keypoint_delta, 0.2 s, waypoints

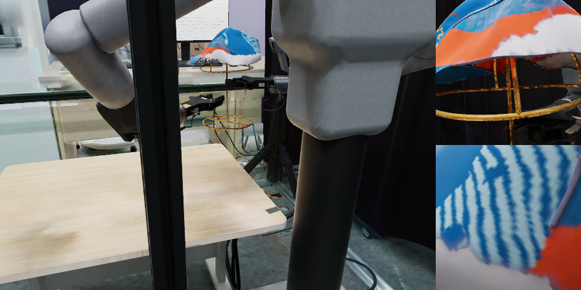R 35 201 1024, -98 -4 -18, -18 1 98, 4. L -9 241 988, 67 -10 74, 74 1 -67, 43. Camera 513, 0 37 93, 100 -1 0

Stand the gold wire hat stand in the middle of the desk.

R466497504492496539499496531 L504500486462506548435508524
